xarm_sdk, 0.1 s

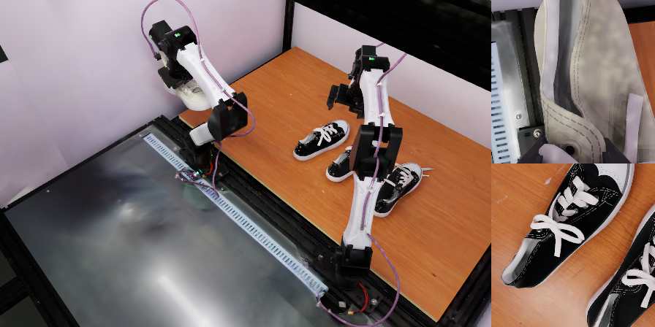R 354 6 211, 19 32 -93, 50 -85 -19, 88. L 36 440 251, 20 40 -89, 98 -16 15, 22. Camera -504 -418 1026, 45 46 -76, 71 -70 0
right.set_servo_cartesian([354.2, 6.1, 211.0, -168.5, -18.4, 26.7])
right.set_gripper_position(844)
left.set_servo_cartesian([36.1, 439.9, 250.7, 170.6, -25.0, 84.7])
left.set_gripper_position(212)

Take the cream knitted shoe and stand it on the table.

right.set_servo_cartesian([345.3, 29.6, 227.2, -168.7, -28.9, 52.6])
right.set_gripper_position(850)
left.set_servo_cartesian([92.6, 419.7, 265.9, 168.2, -30.9, 60.0])
left.set_gripper_position(0)
